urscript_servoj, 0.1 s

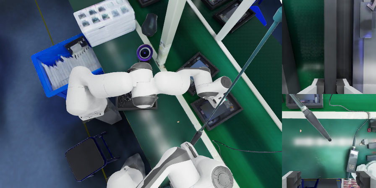R joints 0 -38 0 -158 -1 121 45, 334 -283 308, 2 -1 -100, 1 -100 1, 78. L joints -28 66 6 -59 -7 124 22, 707 -35 36, 0 -1 -100, 4 -100 1, 14. Camera 174 -65 1072, 13 24 -96, 89 -46 0
servoj([0.0009, -0.6710, -0.0017, -2.7612, -0.0183, 2.1091, 0.7804]) # right
rq_move(0) # right
servoj([-0.4806, 1.1436, 0.1032, -1.0257, -0.1244, 2.1667, 0.3798]) # left
rq_move(208) # left

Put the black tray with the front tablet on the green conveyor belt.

servoj([-0.4777, 1.1857, 0.1107, -0.9541, -0.1221, 2.1356, 0.3579]) # left
rq_move(255) # left
